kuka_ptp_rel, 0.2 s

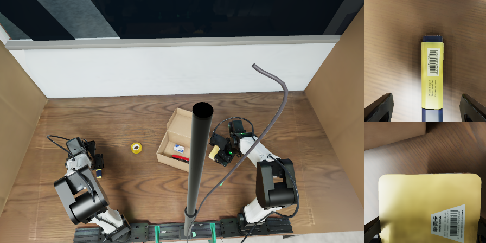R joints 3 92 54 -38 -14 -47, 312 -190 75, 21 26 -94, 80 -61 1, 79. L joints 31 93 49 -24 5 19, 301 412 58, 36 12 -92, 21 -98 -5, 57. Camera -119 28 1008, 56 -4 -83, -5 -100 1

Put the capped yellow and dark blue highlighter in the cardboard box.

R: GRIP(63.3)
L: PTP_REL {A1 0.19, A2 -0.26, A3 -0.17, A4 0.06, A5 0.19, A6 0.11}
L: GRIP(56.1)
